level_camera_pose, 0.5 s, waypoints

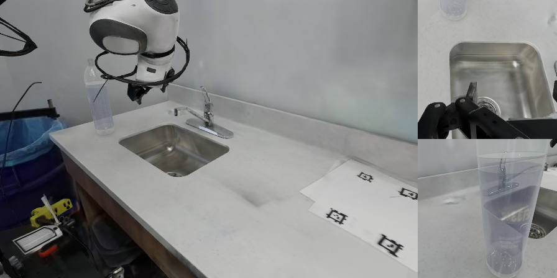R -187 210 739, -28 73 62, 74 -25 63, 82. Camera 404, 0 44 90, 100 0 0
R453553435472573562574475563082

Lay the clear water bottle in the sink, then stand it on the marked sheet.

R407557440463539584589489544084
